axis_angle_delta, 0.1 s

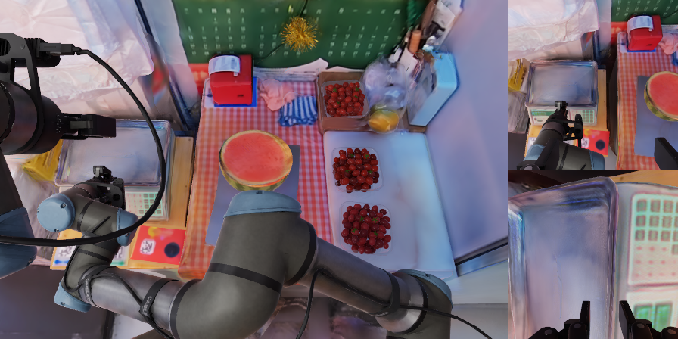R 497 407 1, 56 -2 -83, -83 -1 -56, 31. L 375 268 493, 47 0 -88, 0 -100 0, 88. Camera 73 -2 977, 43 0 -90, -1 -100 0

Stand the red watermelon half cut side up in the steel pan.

right position: -0.8 -0.6 1.2; rotation: 0.60 0.23 -0.77 2.5; gripper: 3.5
left position: 0.0 0.0 0.0
